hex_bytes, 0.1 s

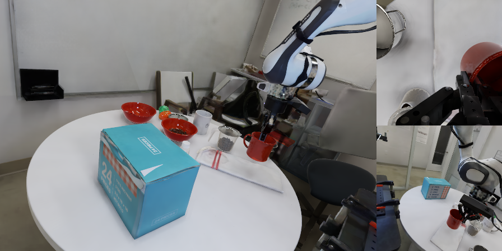R 364 326 754, -1 100 -6, -27 -6 -96, 5. Camera 464, 10 41 91, 97 -23 0

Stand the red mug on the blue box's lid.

7B18A77CA7FF7FD87EFFF
